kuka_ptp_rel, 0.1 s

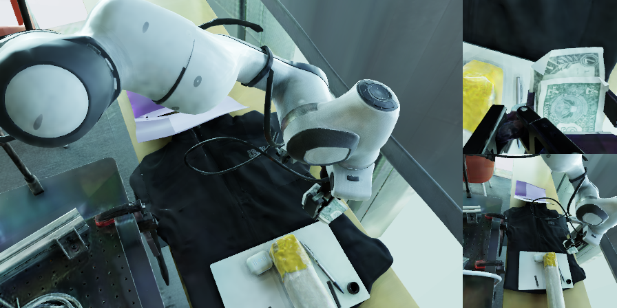R joints 21 67 -31 -70 36 125 58, 731 -7 112, -5 0 -100, 96 28 -5, 71. Camera 388 -301 862, 22 55 -81, 93 -37 0

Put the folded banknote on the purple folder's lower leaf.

PTP_REL {A1 0.86, A2 -0.97, A3 0.09, A4 -1.38, A5 0.06, A6 0.63, A7 -0.88}
GRIP(49.0)
